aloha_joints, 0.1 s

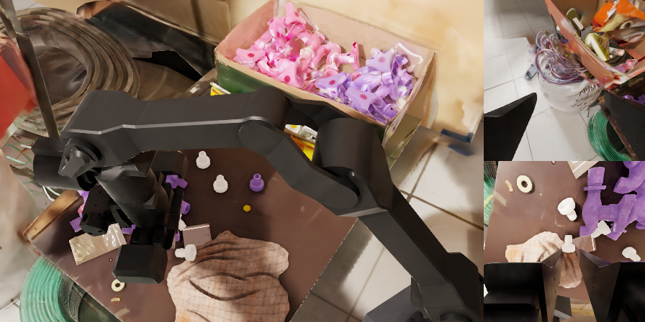R joints 45 130 111 -82 6 -7, 291 -42 67, -6 -20 -98, 79 -60 8, 20. L joints 0 70 75 -44 1 -1, 352 308 297, 78 -1 -63, 0 -100 2, 86. Camera -49 43 655, 54 -32 -78, -51 -86 0
[0.002, 1.215, 1.301, -0.767, 0.017, -0.009, 1.00, 0.785, 2.268, 1.943, -1.433, 0.102, -0.116, 0.23]

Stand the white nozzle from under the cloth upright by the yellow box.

[0.002, 1.215, 1.301, -0.767, 0.017, -0.009, 1.00, 0.800, 2.312, 1.971, -1.437, 0.107, -0.111, 0.24]
